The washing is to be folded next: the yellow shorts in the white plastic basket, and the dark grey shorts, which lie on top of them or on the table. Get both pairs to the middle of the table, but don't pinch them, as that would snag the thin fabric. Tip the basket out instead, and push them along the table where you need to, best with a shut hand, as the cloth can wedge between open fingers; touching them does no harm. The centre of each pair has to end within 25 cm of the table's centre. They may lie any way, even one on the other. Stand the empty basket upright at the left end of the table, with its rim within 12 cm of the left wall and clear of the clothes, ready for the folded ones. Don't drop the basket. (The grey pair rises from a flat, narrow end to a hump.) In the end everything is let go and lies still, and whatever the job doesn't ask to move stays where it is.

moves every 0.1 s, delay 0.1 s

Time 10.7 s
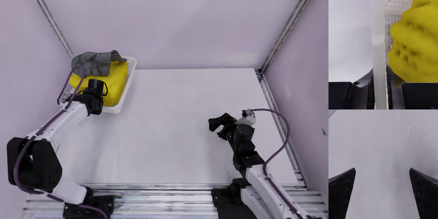C556 R557680350491534594582556487089 L412675370449571549518453586012

L500500503
L500501502
L500502501
L500502501
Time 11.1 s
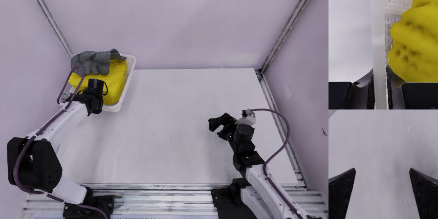C556 R557680350491534594582556487089 L412674371448569550518451586012

L500502501
R514494501502505498500 L498501500498504500490
R529489503503509496500 L495500499497507500490
R530488503503510496500 L496500498497508499490
R536484502504511494500 L494500496497511498490
R536481501504511493500 L493498494497514497490
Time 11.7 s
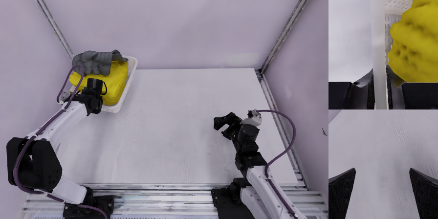C556 R564679351500533595581555481089 L411674371449569551522454586012

R532482501504509493500 L495498494498513496490
R536478500504511492500 L495496490498518495490
R536474500504511492500 L495494489498522495490
R531473500504509492500 L498494490499521494490
